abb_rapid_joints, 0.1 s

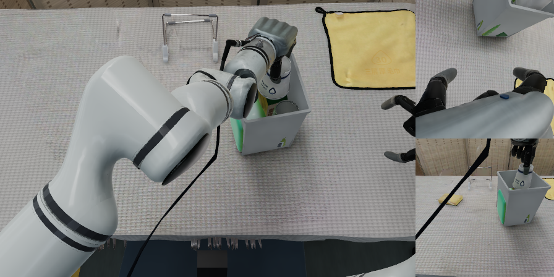R joints -39 -88 71 -98 -165 34 45, 309 -365 211, 40 45 -80, 90 -3 43, 79, tips 15 76 142, 10 147 155, -3 82 89, -22 83 86, -36 84 76. L joints -144 -98 32 -64 -28 17 6, 472 -181 214, -8 -29 -95, 88 -46 6, 50, tips -4 85 132, 11 128 148, 17 78 85, 32 81 77, 49 80 70. Camera -1 -1 849, 45 -2 -89, -7 -100 -2
T_ROB_R: MoveAbsJ [-39.2,-87.7,71.4,-97.8,-165.2,34.0,45.3], vmax, fine, tool0;
T_ROB_R: g_MoveTo 79.5;
T_ROB_R: Set_thumb [14.7,75.6,141.8];
T_ROB_R: Set_index [10.1,147.0,154.6];
T_ROB_R: Set_middle [-2.9,81.7,89.5];
T_ROB_R: Set_ring [-21.7,82.9,85.7];
T_ROB_R: Set_little [-36.4,83.8,75.5];
T_ROB_L: MoveAbsJ [-143.6,-97.6,32.0,-63.6,-27.7,17.5,5.8], vmax, fine, tool0;
T_ROB_L: g_MoveTo 50.1;
T_ROB_L: Set_thumb [-4.4,85.2,131.6];
T_ROB_L: Set_index [10.9,128.3,147.6];
T_ROB_L: Set_middle [16.9,78.2,85.4];
T_ROB_L: Set_ring [31.7,81.2,76.7];
T_ROB_L: Set_little [49.3,80.3,69.8];

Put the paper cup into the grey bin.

T_ROB_R: g_MoveTo 85.3;
T_ROB_R: Set_thumb [14.7,76.2,141.5];
T_ROB_R: Set_index [10.1,146.6,154.7];
T_ROB_R: Set_ring [-21.7,82.8,85.8];
T_ROB_R: Set_little [-36.4,83.8,75.6];
T_ROB_L: MoveAbsJ [-143.1,-98.8,32.0,-62.4,-28.0,17.7,5.7], vmax, fine, tool0;
T_ROB_L: g_MoveTo 48.7;
T_ROB_L: Set_thumb [-4.4,85.1,131.7];
